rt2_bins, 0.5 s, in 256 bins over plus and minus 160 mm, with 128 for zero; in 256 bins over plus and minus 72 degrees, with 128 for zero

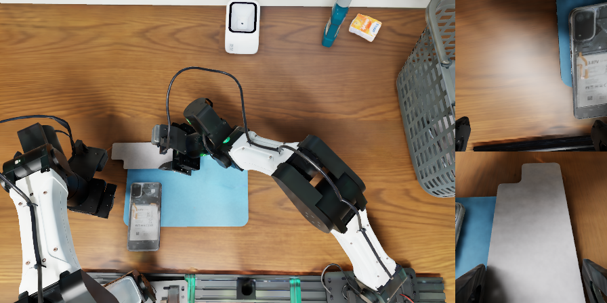R 331 203 22, 2 82 -58, 100 -4 -2, 68. L 203 342 121, -2 -1 -100, -24 -97 1, 84. Camera 41 60 919, 31 -1 -95, -5 -100 0

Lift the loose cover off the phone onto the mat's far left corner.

0 128 127 125 128 128 128 105 128 128 128 128 128 128 38
